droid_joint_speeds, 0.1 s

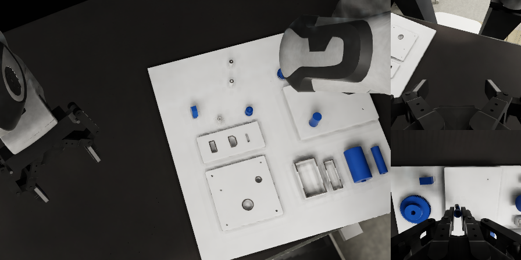R joints 23 12 -34 -147 18 154 27, 430 -355 71, -2 2 -100, -99 15 3, 12. L joints -8 9 -3 -124 -12 106 115, 421 119 189, -46 -12 -88, -26 97 0, 85. Camera 168 33 1017, 28 -13 -95, -42 -91 0

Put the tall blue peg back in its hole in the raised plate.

[0.00, 0.03, 0.01, 0.02, 0.00, -0.01, 0.01, 1.00, 0.00, 0.00, 0.00, 0.00, 0.00, 0.00, 0.00, 0.00]
